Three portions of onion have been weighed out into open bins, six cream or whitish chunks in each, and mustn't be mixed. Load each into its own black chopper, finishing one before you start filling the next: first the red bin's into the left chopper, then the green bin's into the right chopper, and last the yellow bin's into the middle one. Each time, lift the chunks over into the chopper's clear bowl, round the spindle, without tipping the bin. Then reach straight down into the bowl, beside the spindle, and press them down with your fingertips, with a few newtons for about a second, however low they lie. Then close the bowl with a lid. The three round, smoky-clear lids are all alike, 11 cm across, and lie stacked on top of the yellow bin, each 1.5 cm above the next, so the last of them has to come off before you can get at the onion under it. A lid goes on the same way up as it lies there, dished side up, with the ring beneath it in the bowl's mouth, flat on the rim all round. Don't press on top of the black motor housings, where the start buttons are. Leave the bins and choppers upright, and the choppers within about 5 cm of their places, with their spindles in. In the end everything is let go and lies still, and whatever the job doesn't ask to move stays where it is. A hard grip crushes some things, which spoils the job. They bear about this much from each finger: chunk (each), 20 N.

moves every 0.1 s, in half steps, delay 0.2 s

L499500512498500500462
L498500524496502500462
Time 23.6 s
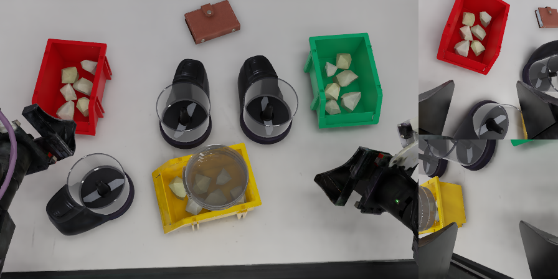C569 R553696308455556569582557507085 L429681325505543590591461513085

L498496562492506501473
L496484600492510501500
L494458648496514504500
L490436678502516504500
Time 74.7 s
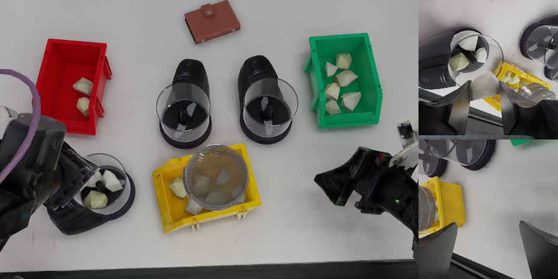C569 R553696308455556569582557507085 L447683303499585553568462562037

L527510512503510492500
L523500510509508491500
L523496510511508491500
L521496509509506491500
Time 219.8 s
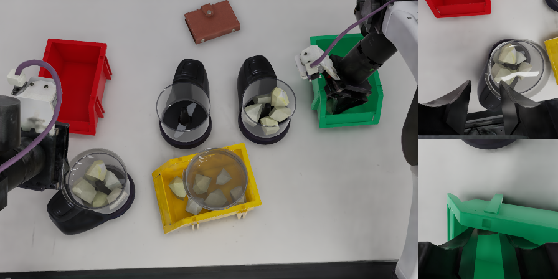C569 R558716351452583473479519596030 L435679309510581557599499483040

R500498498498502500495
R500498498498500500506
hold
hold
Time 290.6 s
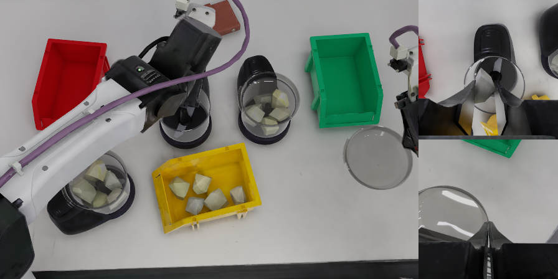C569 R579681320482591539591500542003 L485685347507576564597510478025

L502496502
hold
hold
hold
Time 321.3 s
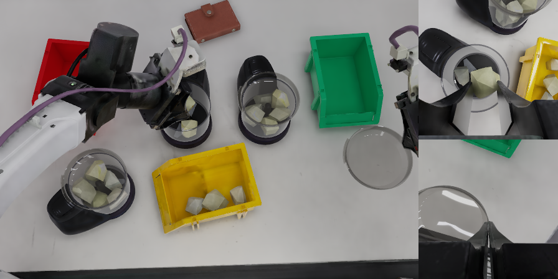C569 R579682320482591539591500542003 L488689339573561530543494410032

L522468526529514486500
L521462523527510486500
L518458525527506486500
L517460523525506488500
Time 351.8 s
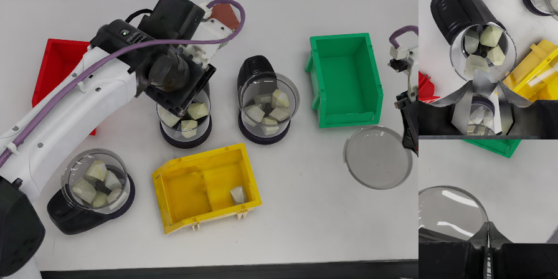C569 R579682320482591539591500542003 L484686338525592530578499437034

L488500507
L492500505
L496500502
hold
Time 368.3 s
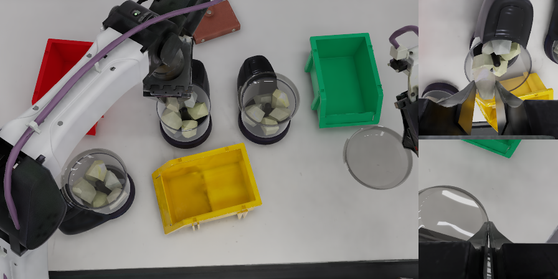C569 R579682320482591538591500542003 L481688343503595531600498496025

L505484518509498493500
L507488512506498494500
L508490507504500494500
L506492504
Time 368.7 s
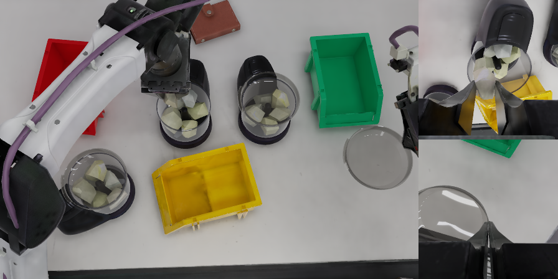C569 R579682320482591538591500542003 L480687345504594533600497497025

L506492500
L504494498
L502494498
L500494498
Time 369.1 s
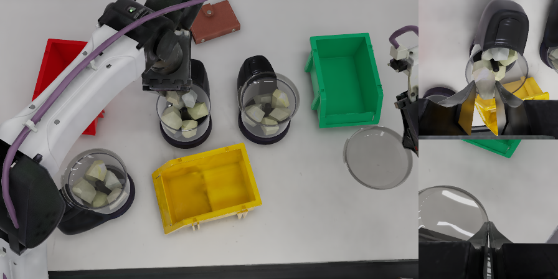C569 R579682320482591538591500542003 L481687346505594534600495497025

L500494498
L500494498
L500494498
L498494500
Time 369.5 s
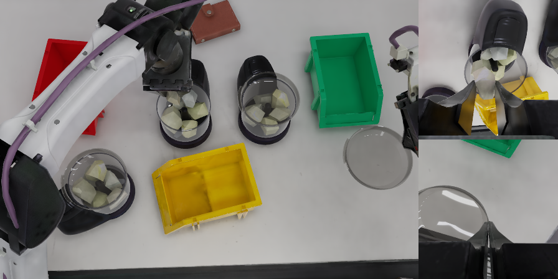C569 R579682320482591538591500542003 L481687345506594534600495497025

L498494500
L498494500
L498496500
hold
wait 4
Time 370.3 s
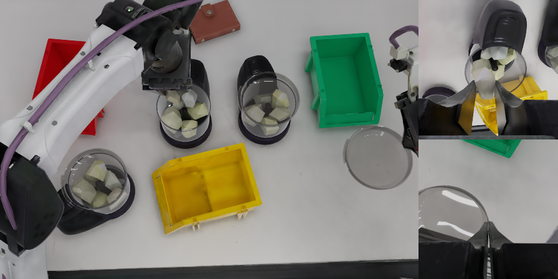C569 R579682320482591538591500542003 L481686346506594534600494497025

L504514496498502502500
L508526497494502504500
L508538497492502505500
L508550497490502507500
L504560498487502509500
L500572500483500511500
L496574502483500511500
L492568501485498509500
L492552501488498507500
L494542500490498505500
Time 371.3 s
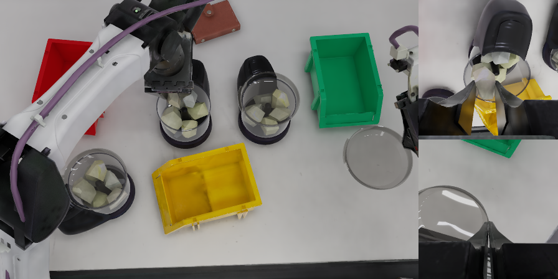C569 R579682320482591538591500542003 L481691346504595531600497497025

L498540498492500505514
L500540496492500505508
L500540496492500505506
L500542496492502505500
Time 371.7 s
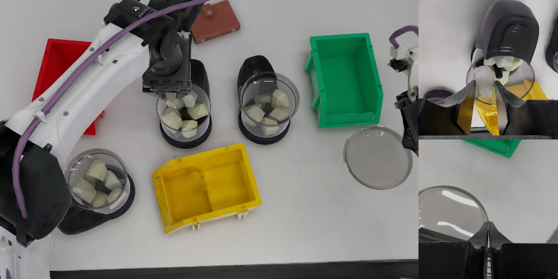C569 R579682320482591538591500542003 L480692346504595530600497498032

L500538496492500505500
L500530496494500506500
L498516494
L498504496
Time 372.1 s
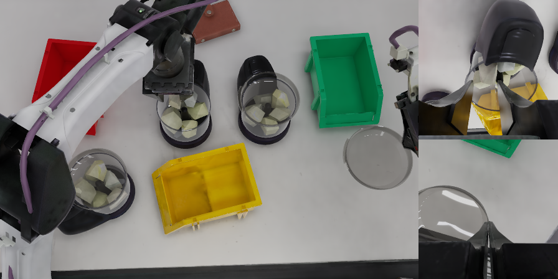C569 R579682320482591538591500542003 L480696346502596528600498498034

L498500496
L498500496
L498500496
L498500496
L496500498
L496500498
L496500498
L496500498
L496500498
L496500498
L496500500
hold
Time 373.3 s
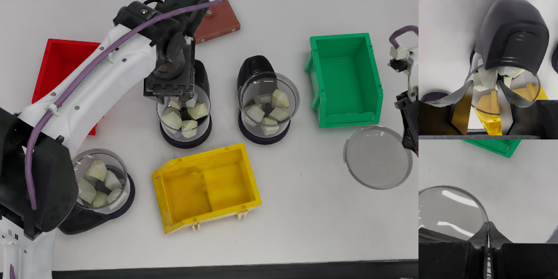C569 R579682320482591538591500542003 L480697346501596526600499499034

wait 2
L504472496506504496500
L510446495510504493500
L507416486523516487500
L501388480533528480500
L500398466542554477495
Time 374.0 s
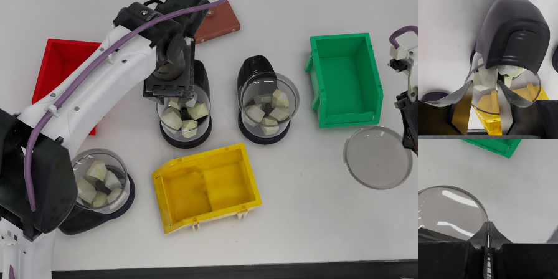C569 R579682320482591538591500542003 L480696346501596528600499498034

L506418466548576473495
L516450469550588477490
L524472477549592479490
L530492494543584483490
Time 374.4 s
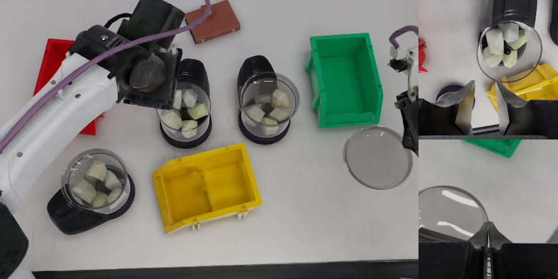C569 R579682320482591538591500542003 L475685337513590541597496478028

L532502502537576484490
L531494514529558486491
L529488516525544486492
L531474518519530485494
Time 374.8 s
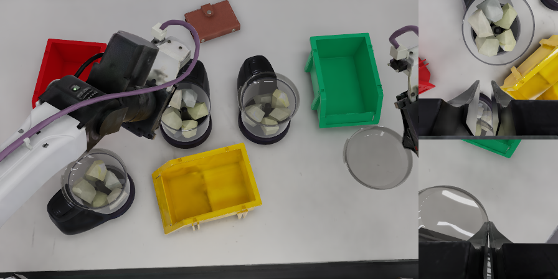C569 R579682320482591538591500542003 L474688331531584544583499445014

L527470518517520485495
L525468518513514485495
L523472516509512485500
L521474511507510486500
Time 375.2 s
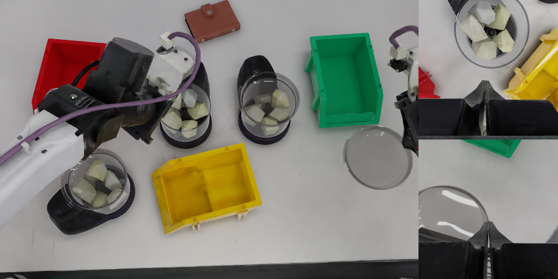C569 R579682320482591538591500542003 L475689332536582545576502435001

L519476509507510486500
L517478509507508488505
L515480509507506490500
L510486505502504494500
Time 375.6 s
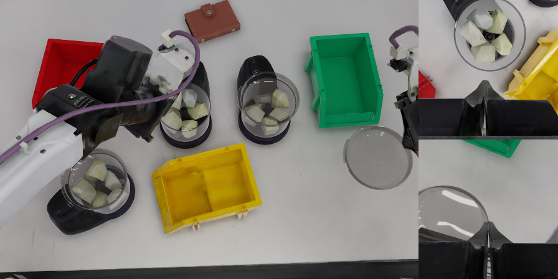C569 R579682320482591538591500542003 L476688333540580545574501433000

L506494502
hold
hold
L500498504
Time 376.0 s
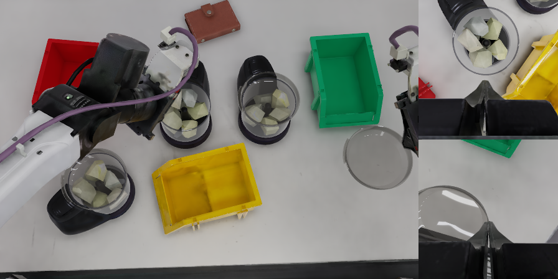C569 R579682320482591538591500542003 L478686333544578545573499431000

L498498504
L500498504
L500498504
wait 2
L498506498
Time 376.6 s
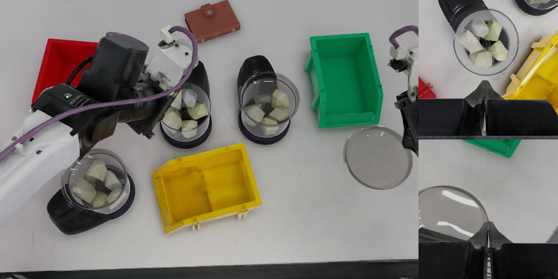C569 R579682320482591538591500542003 L478685334544577546573499431000

L496508498
L496508498
L498506498
L498506498
L498504500
